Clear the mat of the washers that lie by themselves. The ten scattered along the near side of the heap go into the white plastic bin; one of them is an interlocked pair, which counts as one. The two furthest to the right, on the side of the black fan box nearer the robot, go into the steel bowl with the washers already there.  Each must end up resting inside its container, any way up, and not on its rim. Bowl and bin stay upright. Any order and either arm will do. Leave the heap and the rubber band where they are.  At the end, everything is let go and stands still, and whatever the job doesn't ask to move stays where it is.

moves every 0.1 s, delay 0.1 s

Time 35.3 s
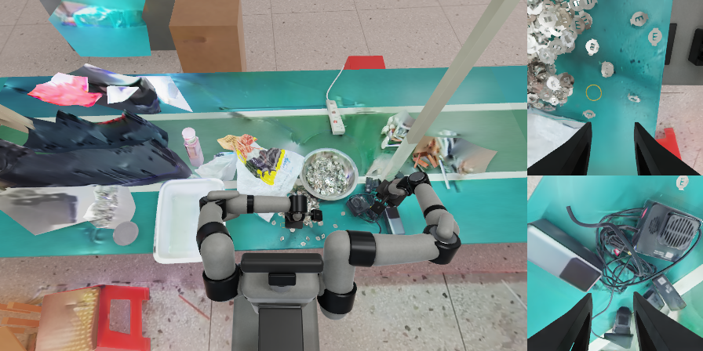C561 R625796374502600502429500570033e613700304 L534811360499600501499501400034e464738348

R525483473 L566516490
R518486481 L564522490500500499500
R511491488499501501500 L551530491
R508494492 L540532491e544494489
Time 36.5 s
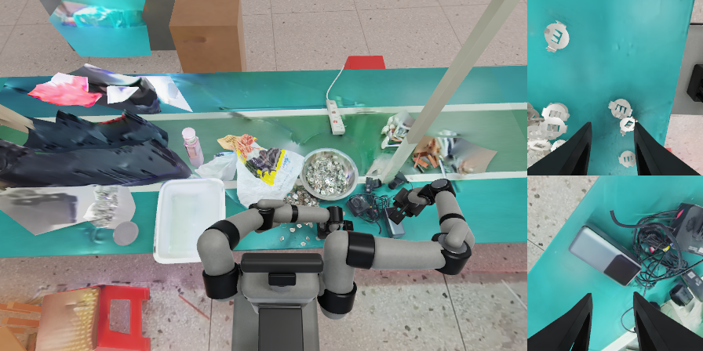C561 R633790364500600500431500572033e613695298 L562832356499600501500501400034e497742342

L501500499
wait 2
L503504497
L505507494
L504510494
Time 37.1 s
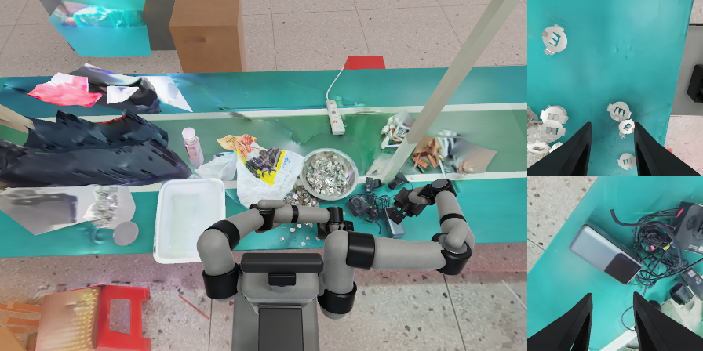C561 R633790364500600500431500572033e613695298 L563833355499600501499501400034e498743342

L504510497
L502511500
L501510499
L500507499
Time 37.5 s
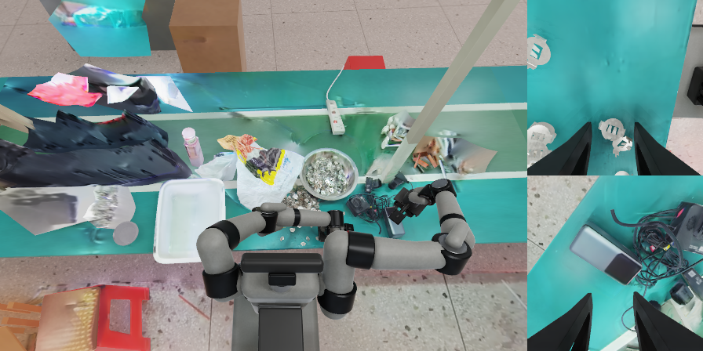C561 R633790364500600500431500572033e613695298 L563837354499600501499501400034e499744340

L500504499
L501503500
L501503500
L500502500
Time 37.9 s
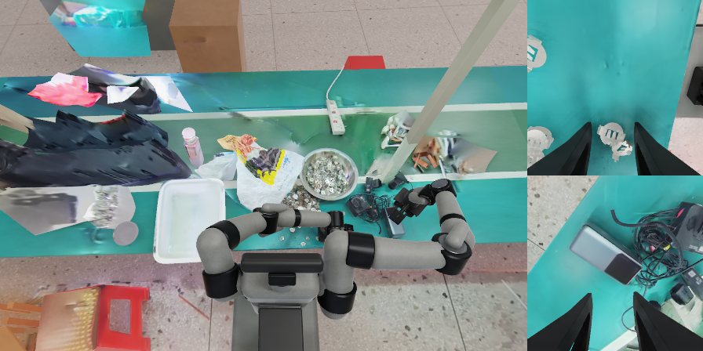C561 R633790364500600500431500572033e613695298 L563838354498600501499501400034e500744340

L501502500
L502502499
L502502499
L502502499
L502502499
L502502499499500499494
L501502499499500499494
L501502500500500499489
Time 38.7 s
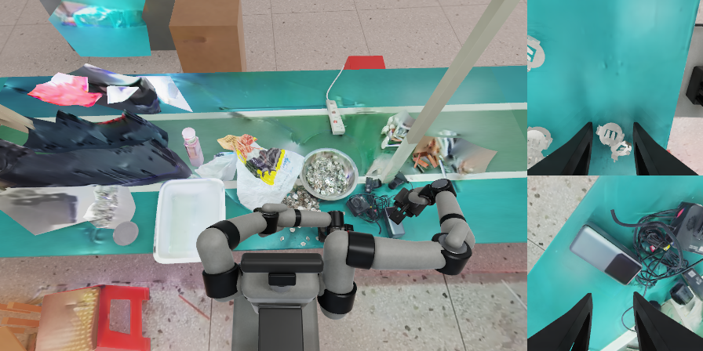C561 R633790364500600500431500572033e613695298 L563838354499600500499500400029e500744340

L501501501501500499489
L500501500500500500489
L498500502501500500489
L498500502501500500494
